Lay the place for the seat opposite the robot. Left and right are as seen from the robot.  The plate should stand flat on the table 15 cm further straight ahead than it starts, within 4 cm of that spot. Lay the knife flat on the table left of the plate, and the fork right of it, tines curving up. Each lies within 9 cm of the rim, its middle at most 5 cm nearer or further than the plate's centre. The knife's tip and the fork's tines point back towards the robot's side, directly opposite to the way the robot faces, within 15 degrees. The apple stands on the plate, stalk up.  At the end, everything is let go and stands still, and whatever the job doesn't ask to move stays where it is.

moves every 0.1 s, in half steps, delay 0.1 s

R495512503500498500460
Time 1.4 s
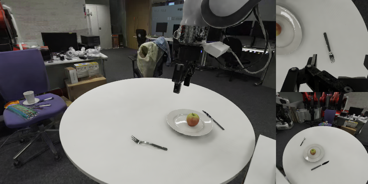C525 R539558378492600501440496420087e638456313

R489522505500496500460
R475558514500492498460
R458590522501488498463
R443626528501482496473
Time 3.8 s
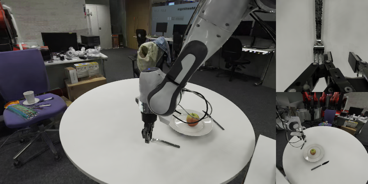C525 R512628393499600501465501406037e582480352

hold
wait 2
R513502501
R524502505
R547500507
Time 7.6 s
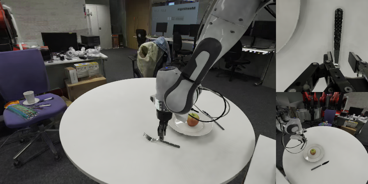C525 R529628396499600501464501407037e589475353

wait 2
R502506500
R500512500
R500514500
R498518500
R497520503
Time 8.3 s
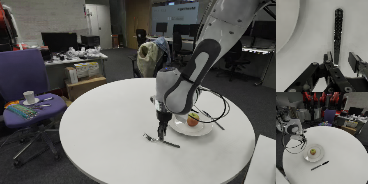C525 R529630396499600501464500407037e588476354

R497518503
R497520503
R497520503
R497518503
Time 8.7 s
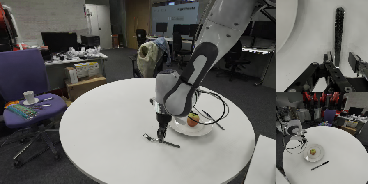C525 R529632396499600501464500407037e587477355

R499518502
R499518504
R499518504
R499514504
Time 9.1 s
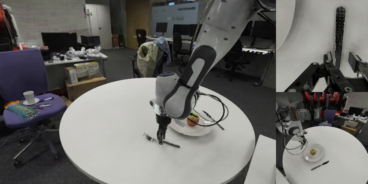C525 R529635396499600500464500407037e585479356

R499512504
R499510504
R501508504
R501508504
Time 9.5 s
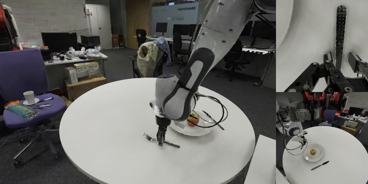C525 R529637396499600500464500407037e585480357

R501508504
R501510504
R501512504
R501514504
R500500500
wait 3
R500500500500500500462
R500500500500500500462
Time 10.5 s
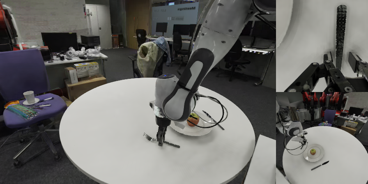C525 R529637396499600500464500407036e584480357

R500500500500500500464
R503498497500500500475
R503498497500500500485
R503498497500500500488
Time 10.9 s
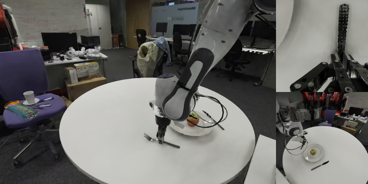C525 R528636397499600501464500407012e585480357

R503498497500500500488
R503498497500500500488
R503498497
R503498497
R503498497
R503498497
R503498497
R503498497
R503498497
R503498497
R503498497
R503498497
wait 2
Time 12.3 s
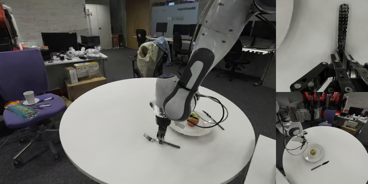C525 R529636397499600501464500407012e585480357

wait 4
R498494500
R498490500
R499480502
R499470502
R497460515500512498490
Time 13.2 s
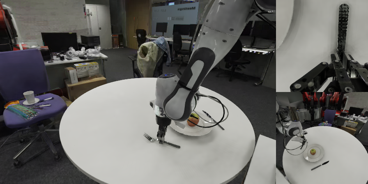C525 R528635397498600501464500407012e585479356

R498456525498522499490
R498454552497546497490
R497454575497564497490
R498458601497588497490
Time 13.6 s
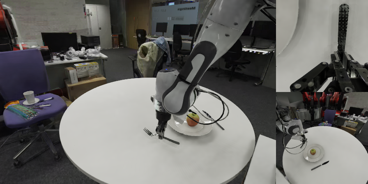C525 R528629402498600501450500413012e588477355

R498464618497602497490
R501478631497618497490
R501490640497626497490
R500506644497632497490
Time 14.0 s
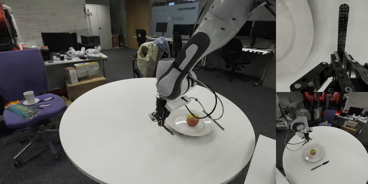C525 R530623417498600502416499445012e588477357

R496518647497634495490
R497524649497636495490
R499526648497636495490
R512526643497636495490
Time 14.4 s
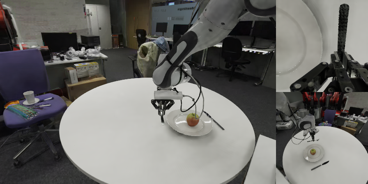C525 R534621440498600502402498518012e585483362

R527524638495636495490
R549524628495636495490
R566522620497636497490
R579522615497636497490
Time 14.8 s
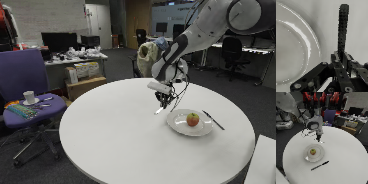C525 R542622459499600501436499576012e582491367

R584522609495636497490
R587526606495636497490
R587530606495634497490
R584540601495626497490
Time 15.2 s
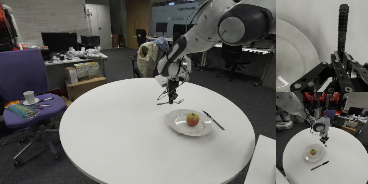C525 R557622473500600501499499600012e582497373

R579546596496620499490
R569552582496604499490
R562552569496590499490
R543554549495566497490
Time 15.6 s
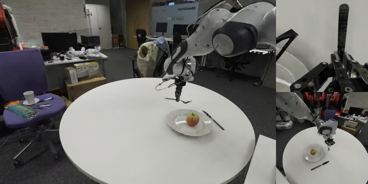C525 R571626485500600501552500585012e583505379

R527554537495548497490
R508550523496528499490
R495546514496516499490
R490538509496508499490
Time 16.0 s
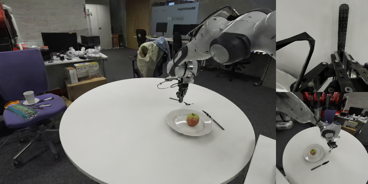C525 R575631489500600500567500575012e584510382

R490532509496506499490
R490526509496504499490
R491522506
R493518506
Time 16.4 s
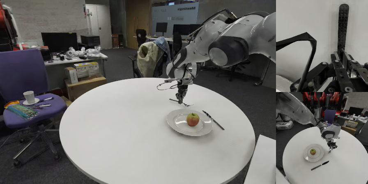C525 R575633489501600500567499574012e584512383

R493518506
R493518506496504501490
R493518504496504501490
R493516504
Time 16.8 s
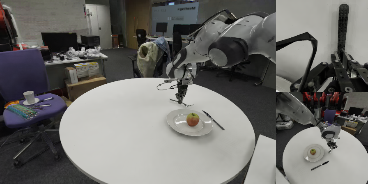C525 R575633489501600500568500574012e584513383

R493512504
R493506504
R495502503
R496498501
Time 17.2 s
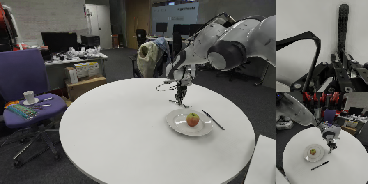C525 R574636490501600499568500573012e584515384

R500496498
R500496498
R501498496
R499498496
R499498496
R501496496
R501496498
R501496498
R501496498
R501496496
R501496496
R501496496
R501498496
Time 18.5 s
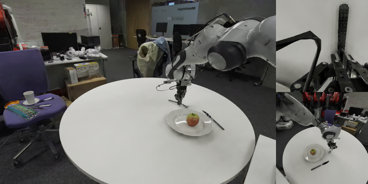C525 R574635490500600499568501573012e584516384

R501498496
R501500496
hold
hold
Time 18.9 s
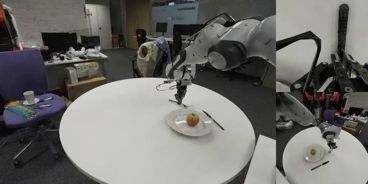C525 R574635490500600499569501573012e585515384

hold
hold
hold
R500502502500498498520
R500504502500498498520
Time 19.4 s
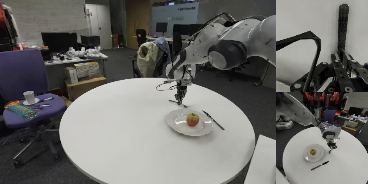C525 R574635489500600498569501573012e585515384

R500506502500500498520
R500506502500500498512
R500496502
R502484501
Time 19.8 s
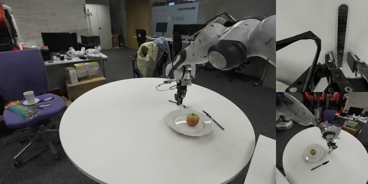C525 R574635489500600498569501573032e585515384

R502464501500498498500
R504446499
R519434485500484498500
R532426472499472496500
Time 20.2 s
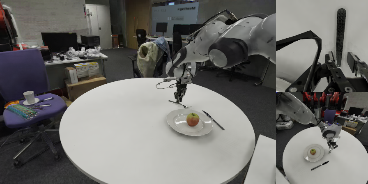C525 R573630490498600499568502573032e585511383

R553436446499446494540
R564446425499426494540
R577464401499404496540
R583480385501388498540
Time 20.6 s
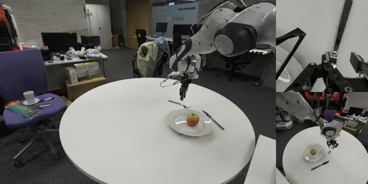C525 R580622484500600498541502591053e588500379

R586490372501376498534
R587492366504368499525
R587488364504364499515
R587484368502364501506
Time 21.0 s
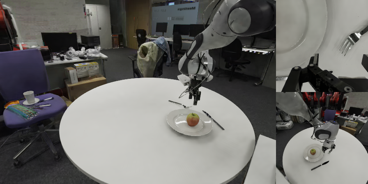C525 R592623466502600498478502598087e594486373

R579480366502364501500
R571480368503364503500
R554480364505362503500
R540482361505362503500
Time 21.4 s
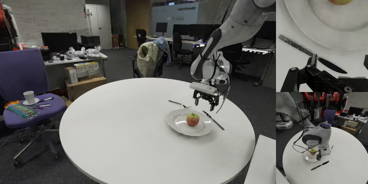C525 R601623445501600497421503561087e604475365

R532482359507364502500
R528482360507364502500
R527494364507368502500
R528506368507370502500
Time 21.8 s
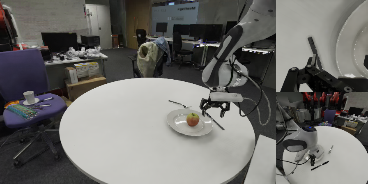C525 R603623425501600498400501503087e611467358

R523528383507382502500
R520544396506392501500
R515556426506416501500
R513564450504434501500
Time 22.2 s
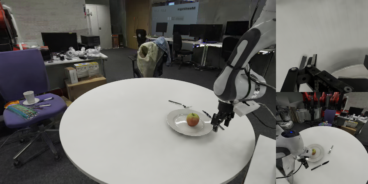C525 R605628402500600499420499440087e615465354

R510562481504460501500
R511560503504478499500
R511544518504492499500
R508532525
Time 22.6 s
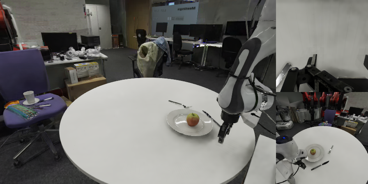C525 R605634396500600499432500427087e615467359

R505520530
R504514534
R505510536
R505510536
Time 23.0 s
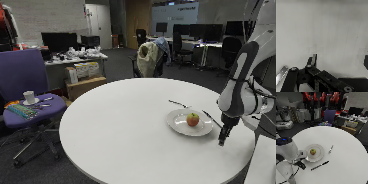C525 R605636396500600500433500426087e614469361

R505512530
R505512519
R504508509
R503504503
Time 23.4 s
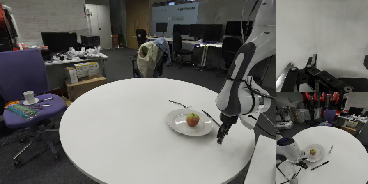C525 R606637400500600501432501427087e614470364

hold
R501496498
R501494498
R501494498
R501494498
R501496498
R500496498
R499496496
R499496496
R499496496
R499496496
R499496496
R499496496
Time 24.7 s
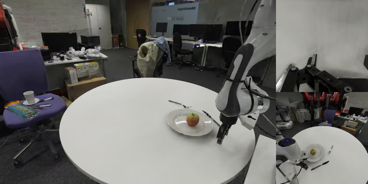C525 R606637400500600501432501427087e614470364

R500496498
hold
hold
hold
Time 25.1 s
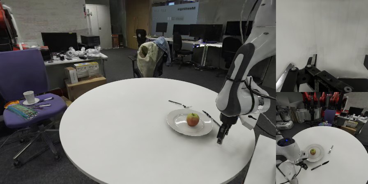C525 R606637400500600501432501427087e614470364

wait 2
R493502506
R486502512
R473506523
R461508534
R451512545
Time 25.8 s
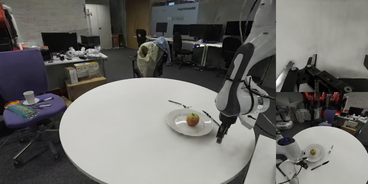C525 R605636401500600502433502426087e613470363

R448518548496506501500
R445520552494506499500
R443524555494506499500
R442524557494506499500
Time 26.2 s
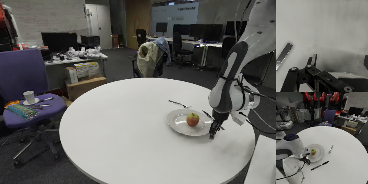C525 R597635407499600503433502426087e610471363

R442524557496506499500
R440524560496504499500
R437524563495504497500
R433524565495504497500
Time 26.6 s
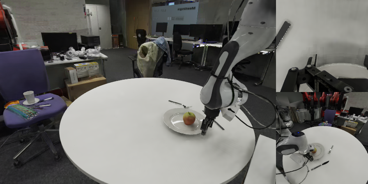C525 R589635415499600502433501426087e606473364

R434524567495504497500
R434526569
R438526568
R441526570
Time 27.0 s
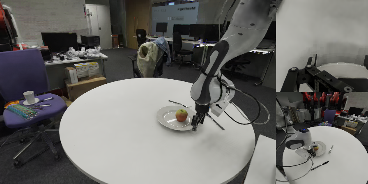C525 R580635423498600502432500426087e602475365

R441526570
R446524566
R451522561
R465520550
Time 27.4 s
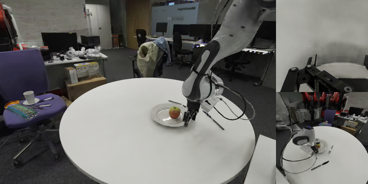C525 R571635431498600502432500426087e599478367

R474520539
R488522526
R494524518499502494500
R499524515
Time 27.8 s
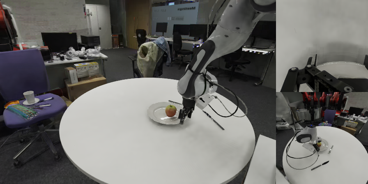C525 R568634434498600502432500426087e597480368

R501524512499502494500
R501524512
R501524512
R500522510
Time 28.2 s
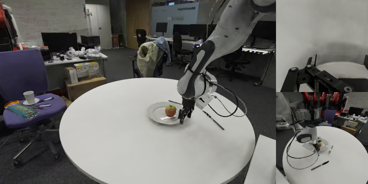C525 R568635435499600502432500426087e597481369

R500518508
R501512506
R501504504
hold
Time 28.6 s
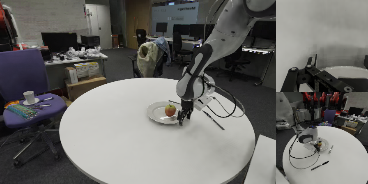C525 R568638436501600501432501427087e595483370

R501494498
R501494498
R501494498
R501494498
R501494498
R501494498
R501494498
R501494498
R501494498
R501494498
R501494498
R501496496
R501498496
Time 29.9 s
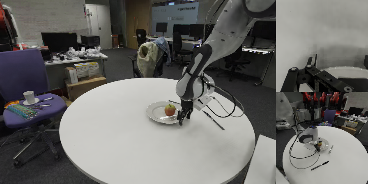C525 R568637436500600501432501427087e595483370

R503498495
R503500495
R503502495
R503504495
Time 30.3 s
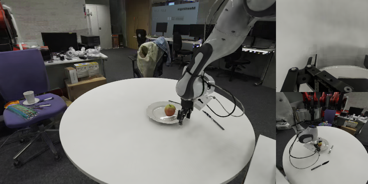C525 R568637436500600501432501427087e596482370

R501504496
R501504498
hold
hold
